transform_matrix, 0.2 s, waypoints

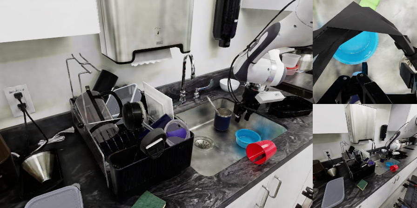R 543 -351 147, 9 8 -99, 31 94 11, 55. Camera 184 516 690, 66 -58 -48, -67 -75 -1
matrix: -0.945 0.314 0.090 0.543 0.322 0.943 0.083 -0.351 -0.059 0.108 -0.992 0.147; gripper: 0.055

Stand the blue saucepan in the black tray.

matrix: -0.807 0.589 -0.043 0.480 0.585 0.807 0.078 -0.336 0.081 0.038 -0.996 0.125
